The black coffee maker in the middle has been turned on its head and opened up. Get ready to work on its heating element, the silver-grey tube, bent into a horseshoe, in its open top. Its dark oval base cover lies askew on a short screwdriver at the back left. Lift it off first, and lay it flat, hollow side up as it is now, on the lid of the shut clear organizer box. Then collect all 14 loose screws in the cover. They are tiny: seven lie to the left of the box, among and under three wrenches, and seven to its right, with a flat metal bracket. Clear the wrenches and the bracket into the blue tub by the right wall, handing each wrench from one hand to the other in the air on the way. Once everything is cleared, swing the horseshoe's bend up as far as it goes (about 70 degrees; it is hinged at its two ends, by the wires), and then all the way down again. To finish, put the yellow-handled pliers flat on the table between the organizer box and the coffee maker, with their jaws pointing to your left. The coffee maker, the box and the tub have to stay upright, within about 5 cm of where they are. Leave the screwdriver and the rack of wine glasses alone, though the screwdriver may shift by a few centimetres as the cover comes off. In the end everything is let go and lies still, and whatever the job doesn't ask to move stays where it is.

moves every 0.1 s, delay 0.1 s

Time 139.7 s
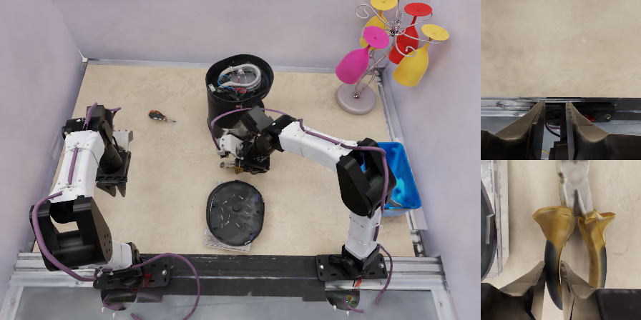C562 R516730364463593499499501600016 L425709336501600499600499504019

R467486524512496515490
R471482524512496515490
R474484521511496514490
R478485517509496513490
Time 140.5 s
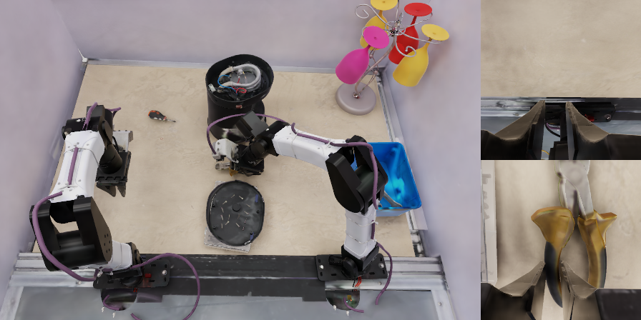C562 R513734366461592501499498600016 L425709336501600499600499504019

R477498516508496512490
R478499517508496512490
R478499517508496512490
R477499517508496512490
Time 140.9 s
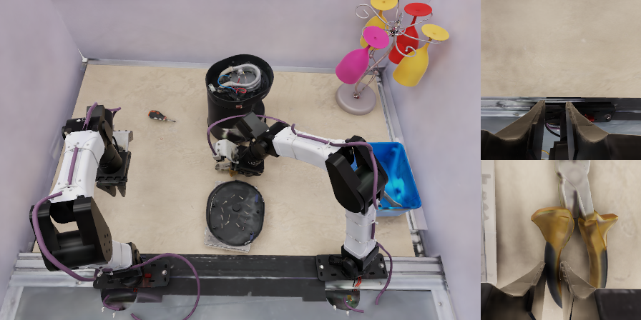C562 R513734365460592502499498600015 L425709336501600499600499504019

R478499517508496511490
R478499517508496511490
R477499517508496511490
R478499517508496511490
R478499517508496511490
R478499517508496511490
R478499517508496511490
R477499517508496511490
R478499517508496511490
R478499517508496511490
R478499517508496511490
R500500500500500500490
hold
hold
hold
hold
hold
R500500500
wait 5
R500499500500500500516
R500499500500500500516
R500498500500500500515
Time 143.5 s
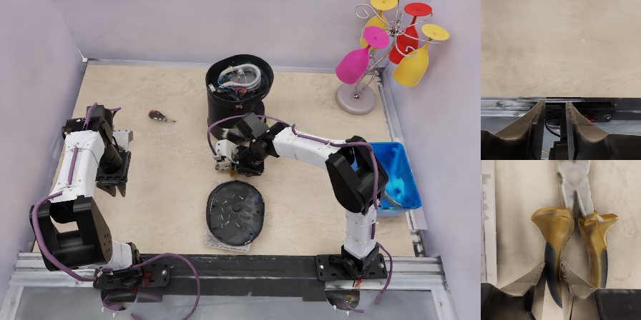C562 R513734366460592502499497600028 L425709336501600499600499504019

R499496500
R499496500
R499496500
R497494501
R496493503
R496487503
R496481503
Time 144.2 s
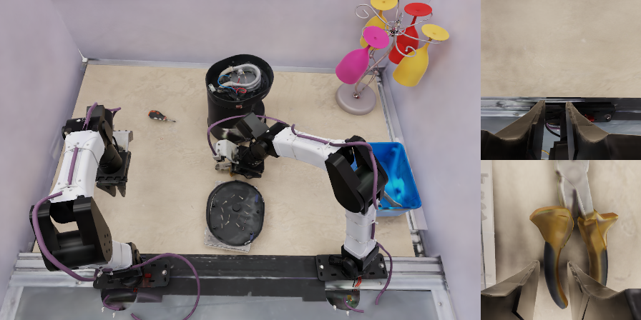C562 R513734366461592502499498600030 L425709336501600499600499504019

R496476502
R495471503
R496469503
R496465503
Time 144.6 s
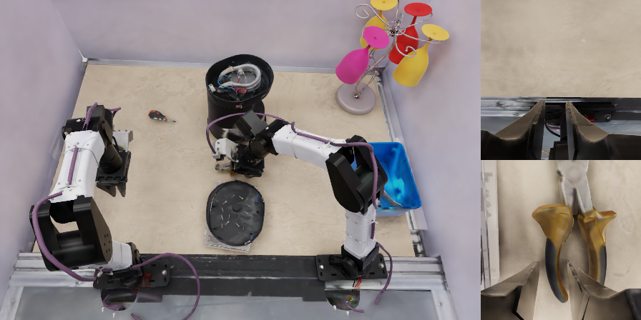C562 R513732365462593500499499600030 L425709336501600499600499504019

R498456503502500503500
R499447504502500503500
R517435505503500504500
R534426505504500504500
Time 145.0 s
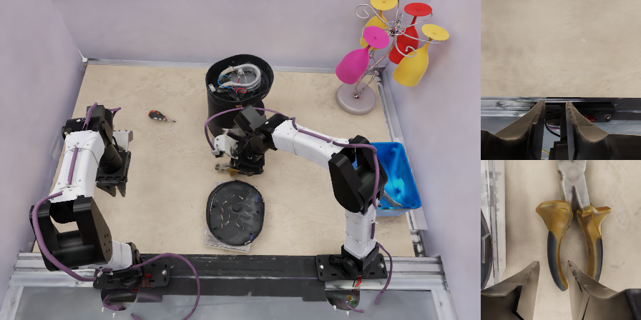C562 R513726365463593499499501600030 L425709336501600499600499504019

R556430504504499504500
R569436505503498504500
R563452502502496504500
R554467496500495503500
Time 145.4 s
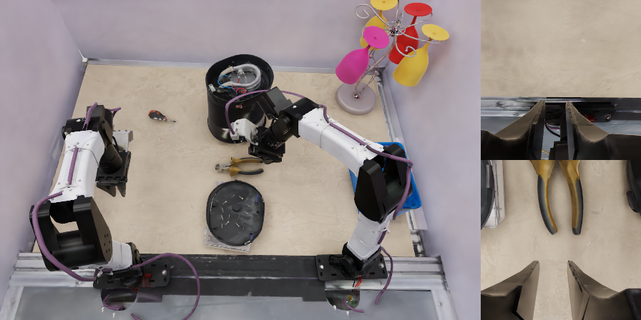C562 R532709370462592505505497600030 L425709336501600499600499504019

R531480491499493503500
R515487488499493503500
R504489489500493503500
R500488491501495504500
